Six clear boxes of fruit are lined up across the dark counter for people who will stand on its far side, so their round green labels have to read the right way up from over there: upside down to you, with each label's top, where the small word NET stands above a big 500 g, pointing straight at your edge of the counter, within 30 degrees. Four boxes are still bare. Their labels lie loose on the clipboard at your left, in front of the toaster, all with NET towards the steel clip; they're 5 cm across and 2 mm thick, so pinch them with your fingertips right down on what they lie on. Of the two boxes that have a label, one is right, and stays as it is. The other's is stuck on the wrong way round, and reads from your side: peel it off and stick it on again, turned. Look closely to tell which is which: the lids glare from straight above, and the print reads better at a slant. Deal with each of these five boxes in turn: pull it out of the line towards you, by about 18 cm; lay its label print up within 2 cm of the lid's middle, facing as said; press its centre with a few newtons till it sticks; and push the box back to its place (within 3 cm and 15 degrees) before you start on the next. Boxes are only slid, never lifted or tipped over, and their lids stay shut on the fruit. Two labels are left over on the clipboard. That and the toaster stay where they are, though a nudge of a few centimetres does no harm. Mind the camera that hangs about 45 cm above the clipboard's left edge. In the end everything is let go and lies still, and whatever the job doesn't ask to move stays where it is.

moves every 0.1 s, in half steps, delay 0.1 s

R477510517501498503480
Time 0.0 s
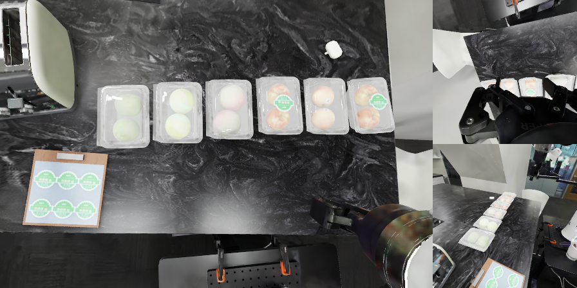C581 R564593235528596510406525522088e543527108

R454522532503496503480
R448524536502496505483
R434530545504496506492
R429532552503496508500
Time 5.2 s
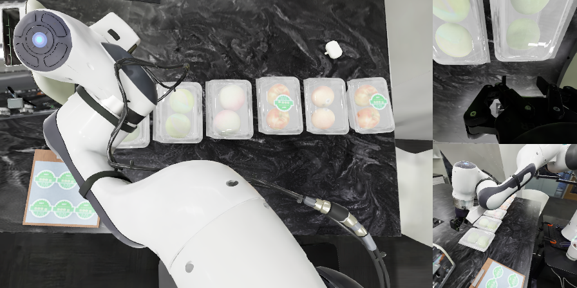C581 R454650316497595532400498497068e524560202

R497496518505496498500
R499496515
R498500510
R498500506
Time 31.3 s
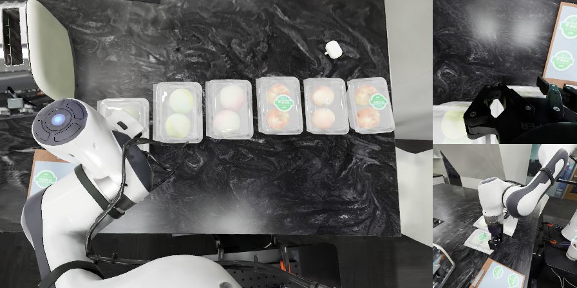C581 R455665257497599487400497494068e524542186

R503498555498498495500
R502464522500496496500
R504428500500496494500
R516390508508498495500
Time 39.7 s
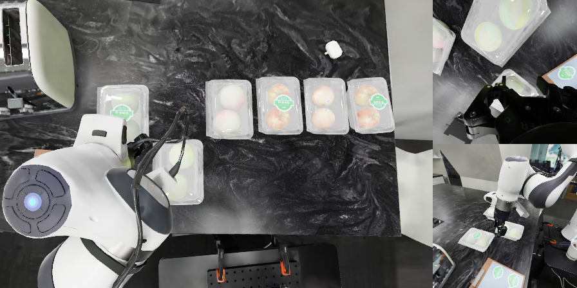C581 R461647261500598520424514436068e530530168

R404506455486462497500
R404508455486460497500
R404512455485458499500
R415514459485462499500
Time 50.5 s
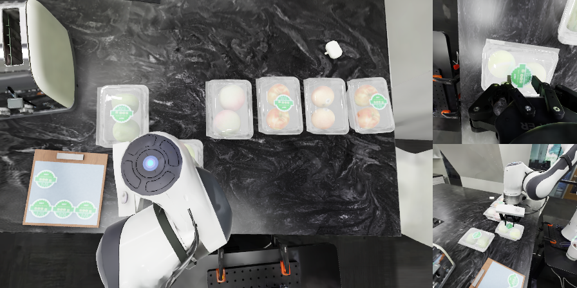C581 R490654252503600500487500599049e536526162

R510488491502522505490
R505484491500516504490
R504484491500510504490
R502484490500508504490
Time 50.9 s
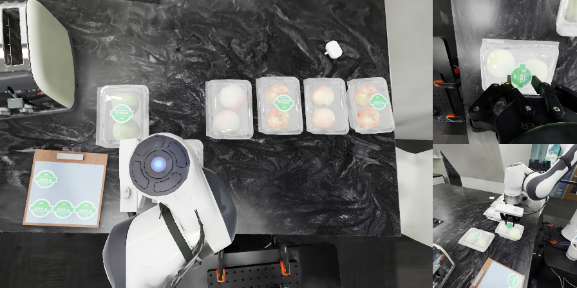C581 R492654252502600501495499600049e536526162

R500484489500506504490
R500484489500506504490
R499486491500504504490
R500488494
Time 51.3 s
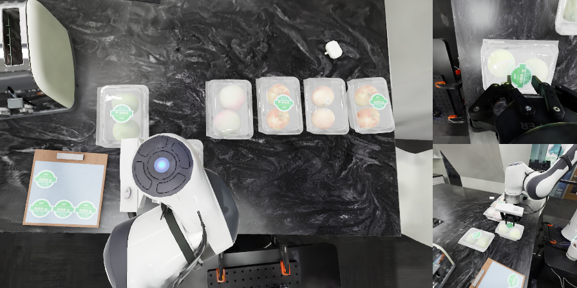C581 R492654252501600501497499600049e537526161

R500494496
hold
hold
R497502501
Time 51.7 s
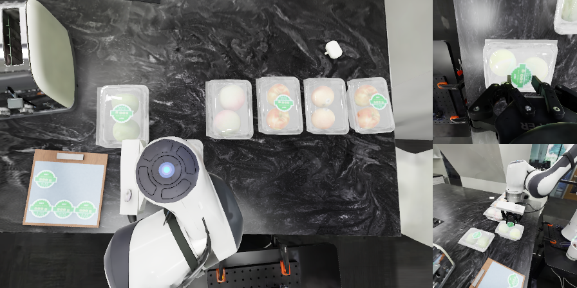C581 R492652251500600501498499600049e538525160

R497502503
R497502503
R497502503
R497502503
R497502503
R499502504
R499502504
R499502504
R499502504
R499502504
R499502504
R499502504
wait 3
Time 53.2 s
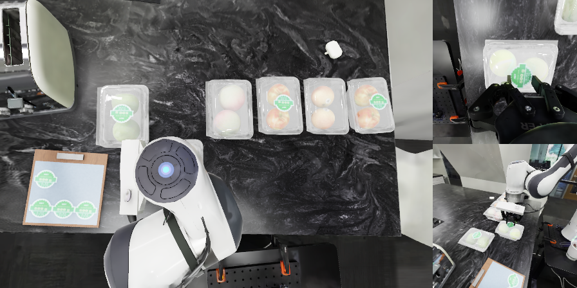C581 R492652251500600501498499600049e538525160

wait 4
R498502499
R496504499
R496510499
R496514499
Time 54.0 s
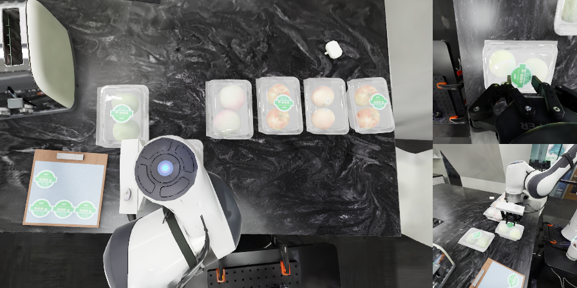C581 R492653251500600501498499600049e537525160

R497514501
R498516499
R498518499
R498514499
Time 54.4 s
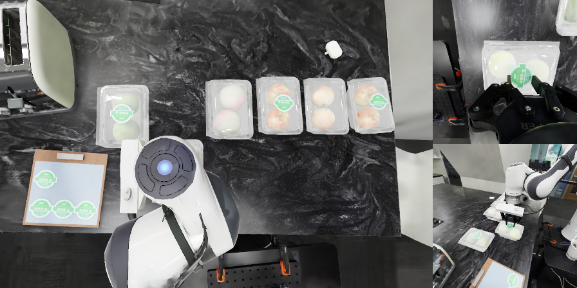C581 R491654251500600501498499600049e537526161

R500500500
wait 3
R500500500500500500520
R500500500500500500520
R500500500500500500520
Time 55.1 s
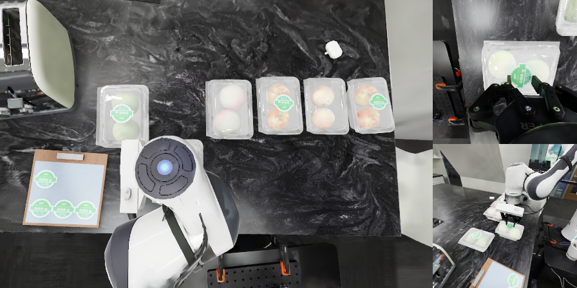C581 R491655251500600501498499600052e537526162

R500500500500500500513
hold
hold
hold
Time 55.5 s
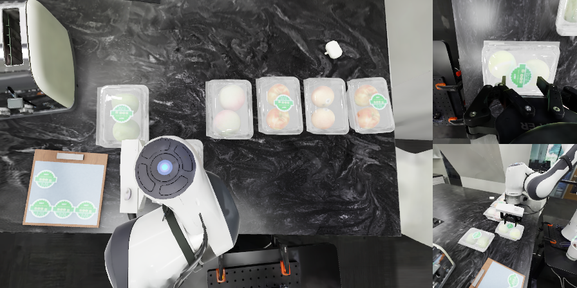C581 R491655251500600501498499600068e537526161

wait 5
R501484496498494499500
R505466493498488499500
R508466486495474496500
R514470475491464495500
R518478470489456494500
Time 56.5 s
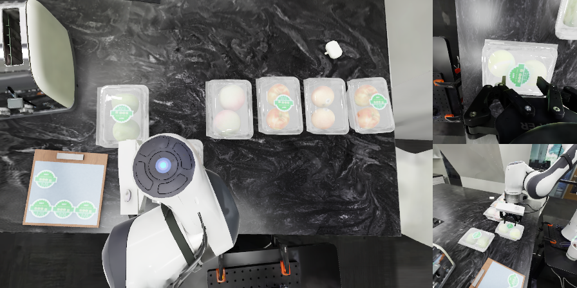C581 R491653251500600500490500599068e537526161

R521482467489452494500
R523484468488450493500
R524484466488450493500
R523486468488450493500
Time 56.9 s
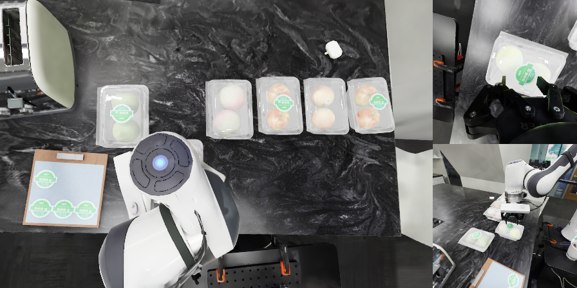C581 R492652248502600496467505594068e537525160

R523486468487448495500
R521496474491462495500
R521504478493476495500
R518508481496486494500
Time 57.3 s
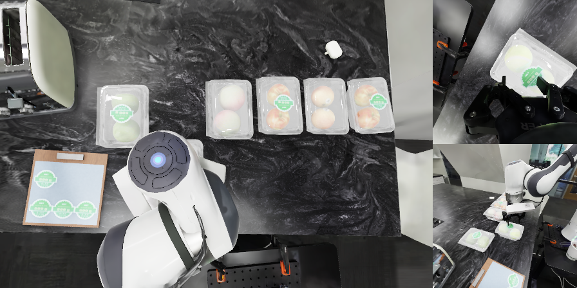C581 R494652246504600492447509584068e537525160

R517514483496492494500
R516516485498494495500
R517520489498496495500
R516520491
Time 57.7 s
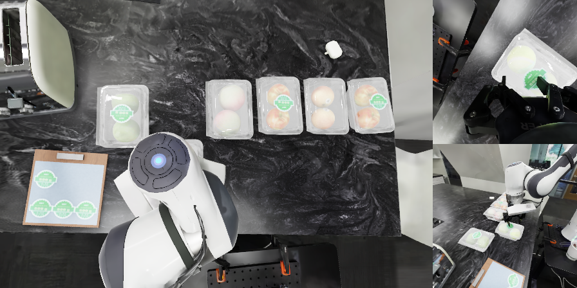C581 R494654244505599491444510582068e537525161

R515520493
R514520492
R514520492
R514520492
R514520492
R514520492
R514520492
R514520492
R514520492
R514520492
R514520492
R514526492
R514532492
R514532492
R514532492
R515532493
R515532493
R514532492
R514532492
R515532493
R515532493
R515532493
R515532493
R514532492
R508504495
R503474499
R501470481499484497500
R502466460496472500500
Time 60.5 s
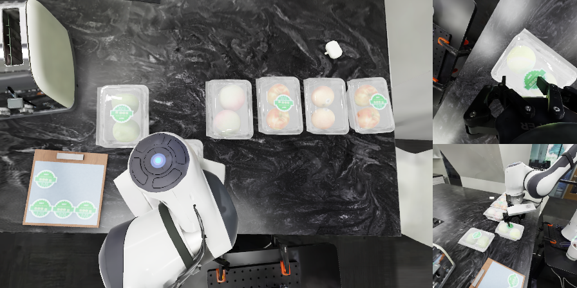C581 R494654245505600491443510581068e537525160

R507474436495458502500
R509480420494452504500
R511486408493448506500
R509488403495446507500
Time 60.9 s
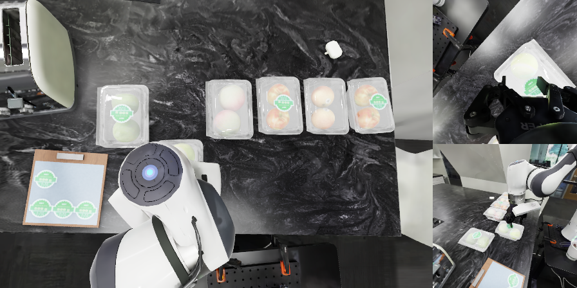C581 R492652239504599490427510568068e538524157

R507490402496444509500
R505490403496444509500
R504502412498444510500
R503514420500444511500
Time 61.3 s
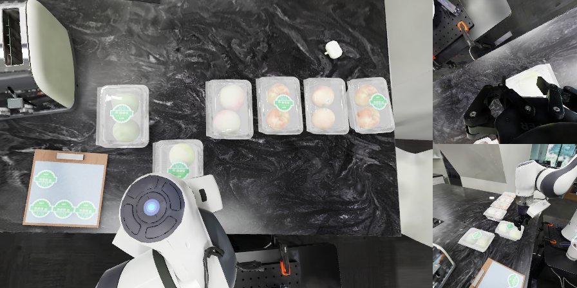C581 R492652228503599487411508545068e540523150

R507536443500444511500
R507552464500444511500
R509560488499446513500
R506568507498448512500
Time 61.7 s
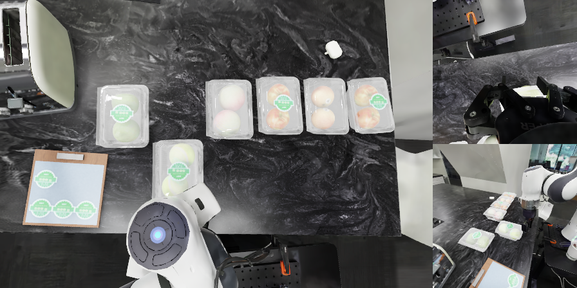C581 R492657221501599487402503517068e541522148

R502552539497464507500
R500536566499478504500
R496520588499490502500
R496510601
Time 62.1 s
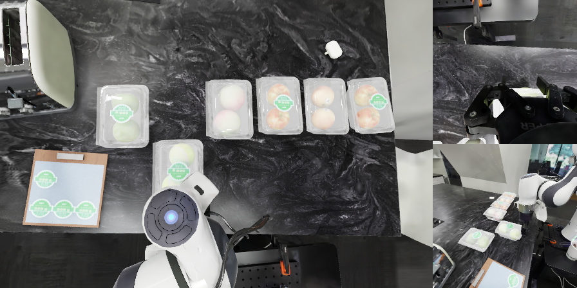C581 R492664226498599487400498500068e538524155

R498508606
R500506607
R502504608496496494500
R504504608496496494500
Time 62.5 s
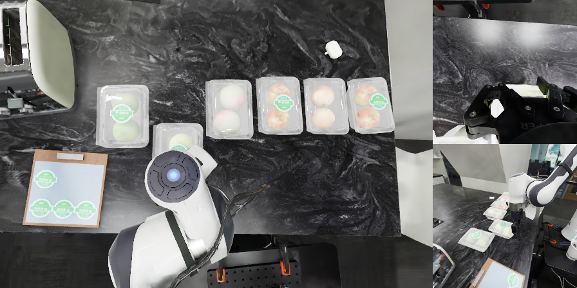C581 R490664240496599488400496499068e535527164

R507504601497496492500
R508504602498496493500
R508504602498496493500
R509502606498494493500
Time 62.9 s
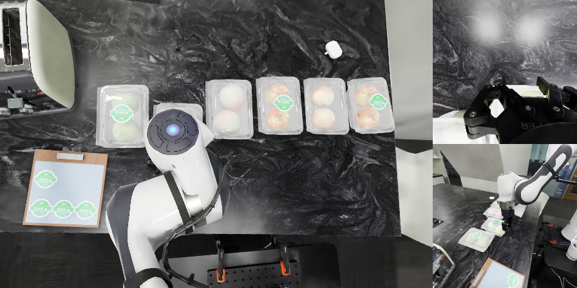C581 R489664254495599487400495499068e533532174

R510502609499494491500
R510504581497496490500
R512504552497496490500
R513470518499496491500
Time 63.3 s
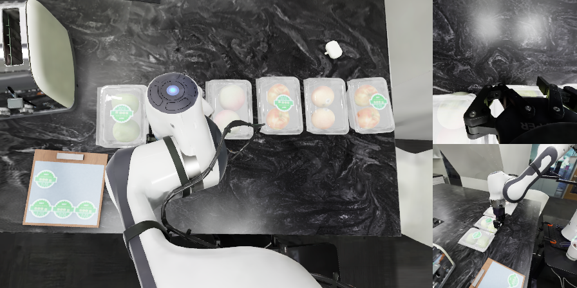C581 R488665267495599487400495499068e531536181

R515434495499496491500
R524396505508496490500
R534368517516496491500
R550392538521498491500
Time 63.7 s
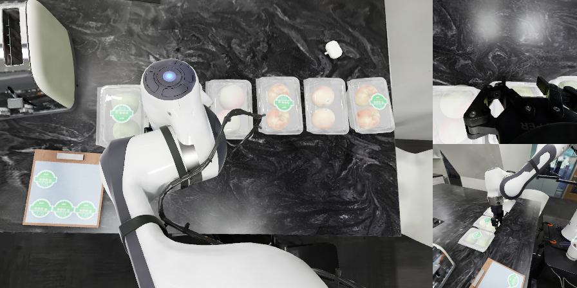C581 R488658270495599488400495498068e531536181

R566428551520500493500
R575466561518500492500
R576492571518498492500
R571502578518498492500
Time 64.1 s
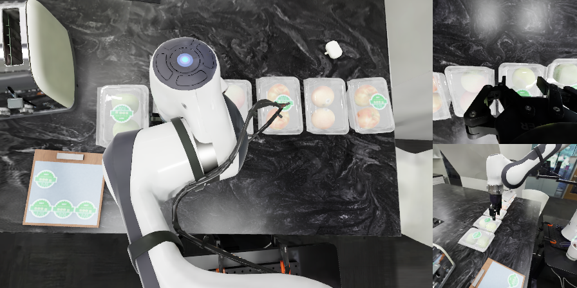C581 R495647278495600498400495498068e534533177

R565506582518498492500
R561506587518496492500
R560506591520496493500
R559506593520496493500
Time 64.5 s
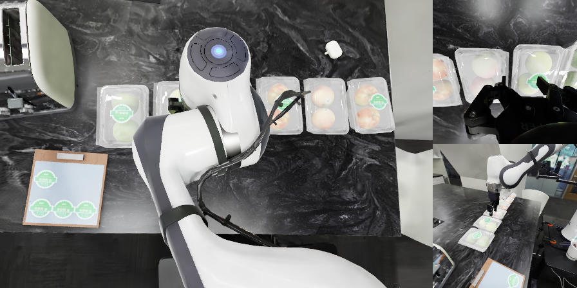C581 R503648289496600507400496498068e536534180

R559506593520496493500
R560506591518496492500
R559504593517496494500
R559504593519496494500
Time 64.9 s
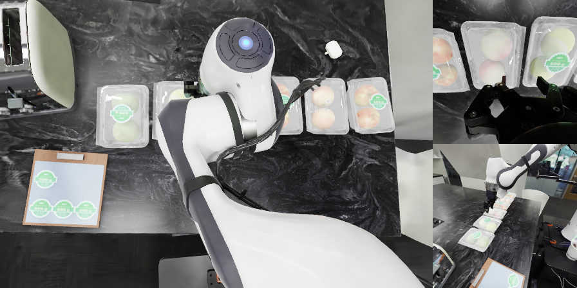C581 R512649302496599516400496498068e537538185

R556504590519498494500
R550504581517498494500
R538502568514496492500
R531500559511496493500
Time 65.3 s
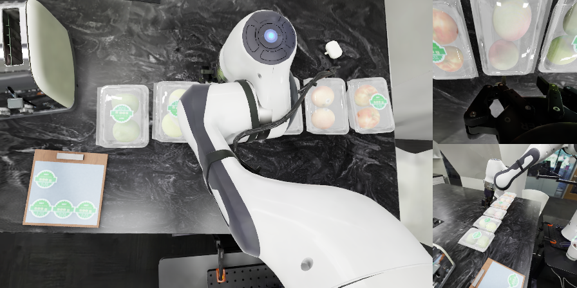C581 R520650314496597525400496498068e539541190

R524498550511496493500
R522498543511496493500
R521498536509498493500
R518498531508498495500
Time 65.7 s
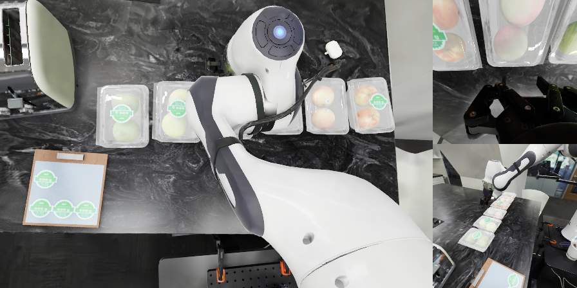C581 R523651320496596529400497497068e540544193

R517496528507496494500
R515496527507496494500
R513496527507496494500
R512496524507496494500
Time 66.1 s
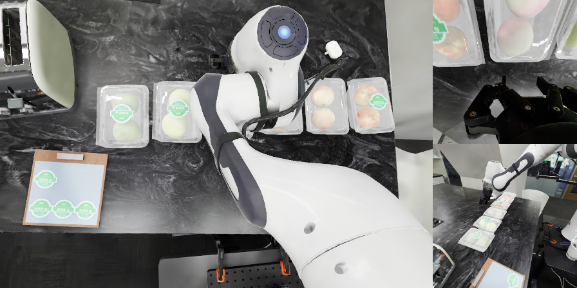C581 R525651323496595532400497497068e540545194

R508498518507496494500
R506496513504498495500
R505496508502498494500
R503494508502498494500
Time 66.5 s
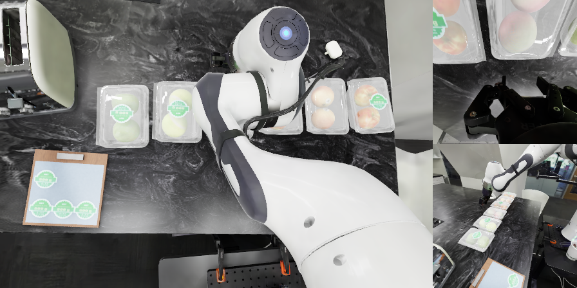C581 R526651325496594533400497497068e540546195

R503494508502498494500
R504496506502498494500
R504496506502498494500
R503498503
hold
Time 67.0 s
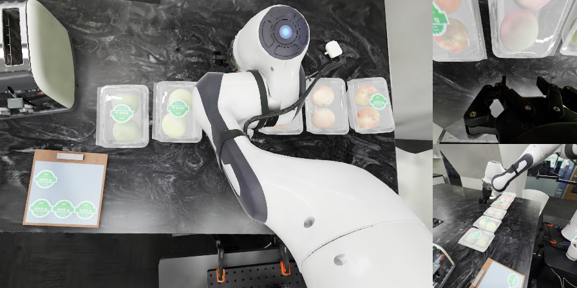C581 R526651325497594534400498496068e540546195

hold
hold
hold
hold
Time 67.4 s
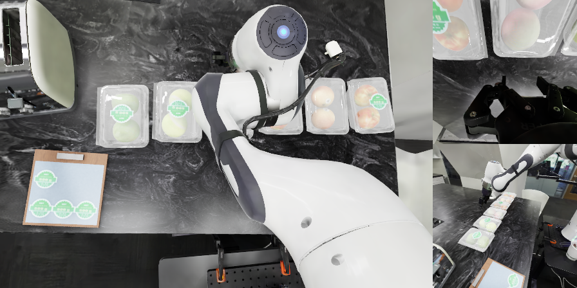C581 R526651326498594534400500495068e540546195

hold
hold
hold
R502530501
